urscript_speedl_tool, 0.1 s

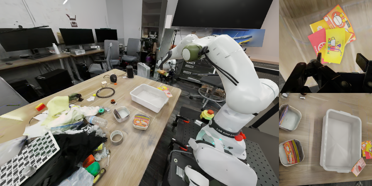R 323 565 1010, 0 100 1, -62 -1 78, 74. Camera 657, 2 59 81, 100 -3 0

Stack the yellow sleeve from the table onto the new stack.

speedl(in_tool([0.006, 0.000, -0.001, 0.03, 0.01, 0.02]), a=5)
rq_move(29)
